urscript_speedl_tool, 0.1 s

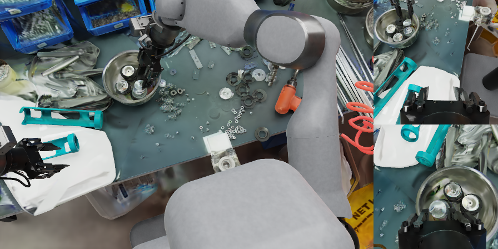R -134 993 463, -36 89 -29, -40 14 91, 34. L -309 889 213, 40 88 24, 52 -1 -86, 49. Camera 1076, 0 95 32, 100 0 0

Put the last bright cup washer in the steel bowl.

speedl(in_tool([-0.029, 0.025, 0.050, -0.02, 0.01, 0.00]), a=5) # right
rq_move(190) # right
speedl(in_tool([0.000, 0.000, 0.000, 0.00, 0.00, 0.00]), a=5) # left
rq_move(110) # left
